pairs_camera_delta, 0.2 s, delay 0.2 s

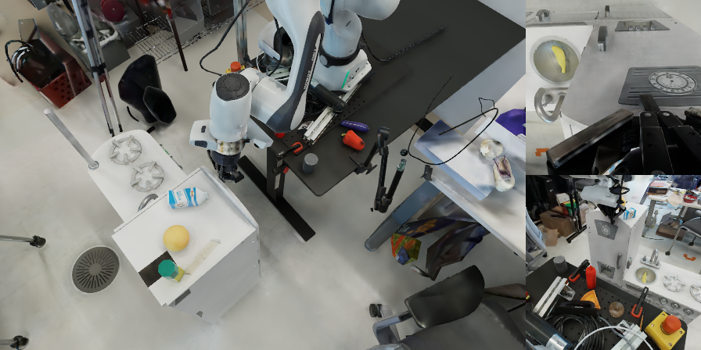R -112 12 950, -14 55 82, 65 68 -34, 0. Camera 1535, 0 -45 -89

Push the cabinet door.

position x=-1 y=+3 z=-5 rotation rx=+0.8 ry=+0.0 rz=-1.0 grip=+1
